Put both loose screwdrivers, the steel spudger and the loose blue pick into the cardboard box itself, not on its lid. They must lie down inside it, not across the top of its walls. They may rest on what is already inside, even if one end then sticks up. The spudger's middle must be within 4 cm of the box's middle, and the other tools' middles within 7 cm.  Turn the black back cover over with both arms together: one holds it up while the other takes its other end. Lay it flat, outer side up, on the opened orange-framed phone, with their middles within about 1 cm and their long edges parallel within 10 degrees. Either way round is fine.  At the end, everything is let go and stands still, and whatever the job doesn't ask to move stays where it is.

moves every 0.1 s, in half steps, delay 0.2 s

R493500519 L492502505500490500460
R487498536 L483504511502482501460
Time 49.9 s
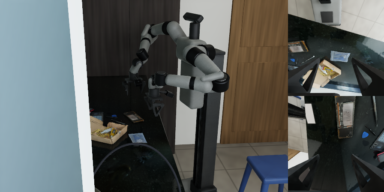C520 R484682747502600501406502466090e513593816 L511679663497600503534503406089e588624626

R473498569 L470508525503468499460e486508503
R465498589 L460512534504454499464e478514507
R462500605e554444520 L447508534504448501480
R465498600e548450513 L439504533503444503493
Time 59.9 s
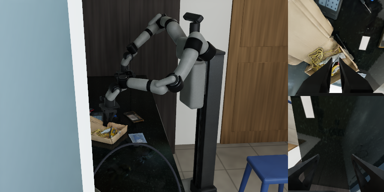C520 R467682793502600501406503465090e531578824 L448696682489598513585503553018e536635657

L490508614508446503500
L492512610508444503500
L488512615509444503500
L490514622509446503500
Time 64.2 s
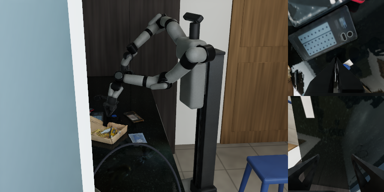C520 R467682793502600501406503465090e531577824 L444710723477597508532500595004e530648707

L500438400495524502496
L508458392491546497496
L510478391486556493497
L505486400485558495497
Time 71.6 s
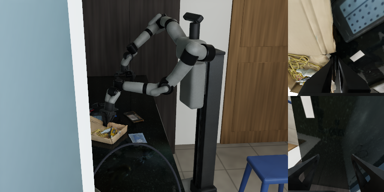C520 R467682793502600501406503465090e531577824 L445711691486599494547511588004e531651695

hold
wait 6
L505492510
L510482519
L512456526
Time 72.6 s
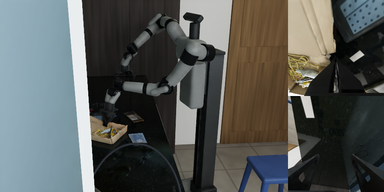C520 R467682793502600501406503465090e531577824 L445711692486599495546511588003e531651694

L508434518
L500428487496512501497
L488426462495524502497
L490454435494540500497
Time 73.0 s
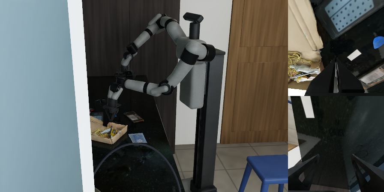C520 R467682793502600501406503465090e531577824 L449703698489599498550507586003e532650688

L490476417491552497497
L492492418493554495497e522482412
L498498425494554493497e518470415
L489486419491556497497
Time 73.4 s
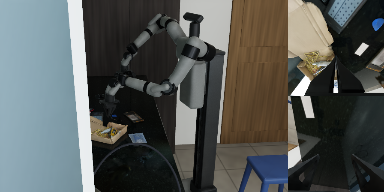C520 R467682793502600501406503465090e531577824 L448700688493600502576504565003e533646672

L485480424494556498497
L487486425494554498497
L491490426495554496497e503444446
L492506435495548496497e491442461
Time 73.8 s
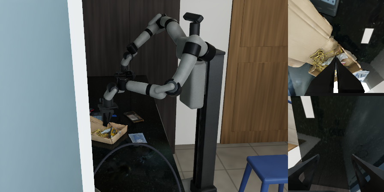C520 R467682793502600501406503465090e531577824 L447699675497600502596502527003e537641660

L491520433491540497497
L495530460494522498497
L495532483
L491514501499502502514
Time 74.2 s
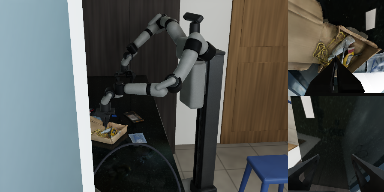C520 R467682793502600501406503465090e531577824 L447704663501600500600499500003e536635655

L494502504497502501512e493490502
L500500500497502501510e496488499
hold
L500498489
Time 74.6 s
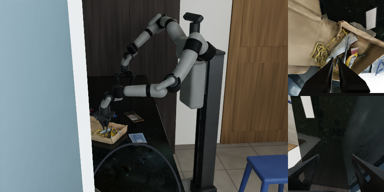C520 R467682793502600501406503465090e531577824 L445705665499600502600501499014e535634655

L500498489
L501498492
L503502492
L502502494
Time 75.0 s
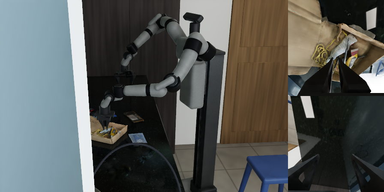C520 R467682793502600501406503465090e531577824 L445705665499600502600501498014e535634655

L502502494
L501502496
hold
hold
hold
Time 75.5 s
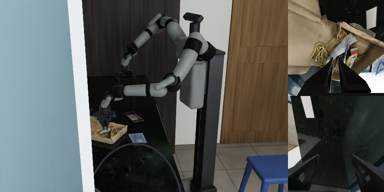C520 R467682793502600501406503465090e531577824 L445705664500600501600500499014e535634655

hold
L500482500
L501464503
L503454539500512500529
L500446583502524501529
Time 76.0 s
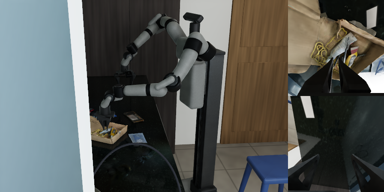C520 R467682793502600501406503465090e531577824 L447705663500600499600500500014e535633654

L498460621504534501518e484476509
L501478630504538501500e478478520
L499484636503538503500
L497484635505538504500
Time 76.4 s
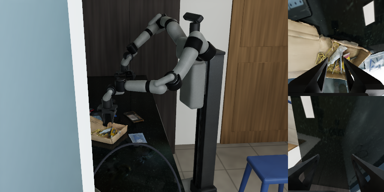C520 R467682793502600501406503465090e531577824 L449700680502600498598497481043e535631655

L499488642505540504500
L501494643505538504500
L504504640504534501500e465492560
L506512634504532501500e465490566
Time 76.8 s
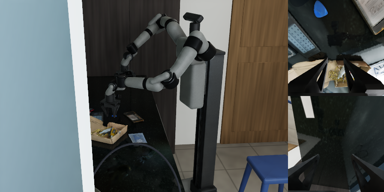C520 R467682793502600501406503465090e531577824 L450700704501600499591499458043e530631663

L504516610504526501500
L495512594505520504500
L497518554504512501500
L505522532504506499500
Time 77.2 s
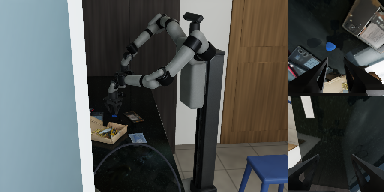C520 R467682793502600501406503465090e531577824 L451705723499600498582499443043e525631672

L502516518
L501514515
L501504522e494494511
L500494523504504499500e495492509
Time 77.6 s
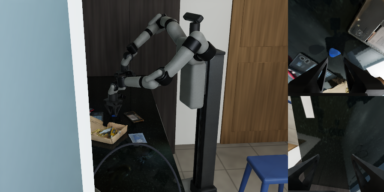C520 R467682793502600501406503465090e531577824 L451710724500600498582499443043e524631676

L501490522
L498488518
L498488518
L499490519
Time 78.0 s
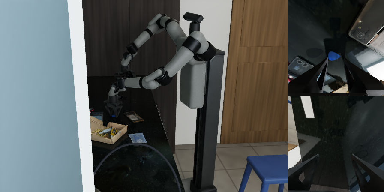C520 R467682793502600501406503465090e531577824 L452711725500600498582499442043e524631677

L499492515
L499494508
L499496504
L499496504
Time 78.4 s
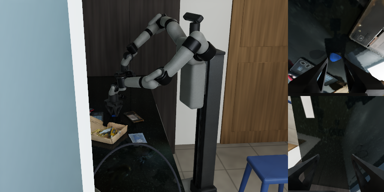C520 R467682793502600501406503465090e531577824 L452711727500600500581499441043e524631678

L499496502
hold
L494506498500498500495
L492512497502496501495
L496514499
L499514496
L501514498
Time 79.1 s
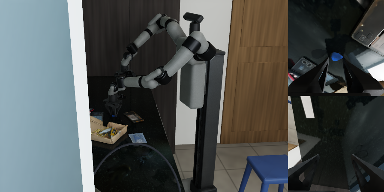C520 R467682793502600501406503465089e531577824 L451711727500600501582500442039e524631678

L503514499
L504512499
L503510499
L503510499500500500495
